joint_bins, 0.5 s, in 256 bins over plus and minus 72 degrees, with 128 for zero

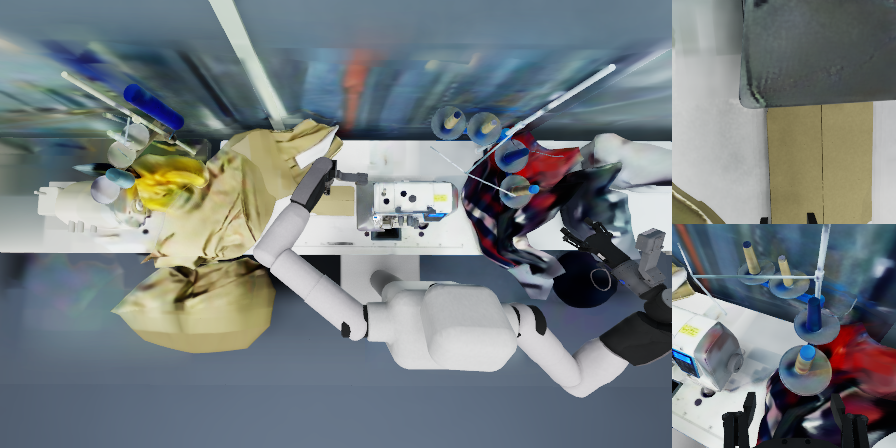R joints -64 44 104 -121 48 59 70, 257 -432 440, 75 32 -58, 37 -93 -3, 70. L joints -83 52 108 -81 -12 24 -65, 448 306 80, -1 0 -100, -100 4 1, 38. Camera 201 272 1265, 8 0 -100, 0 -100 0

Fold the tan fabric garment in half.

128 128 128 128 128 128 128 255 113 143 132 113 130 128 118 138
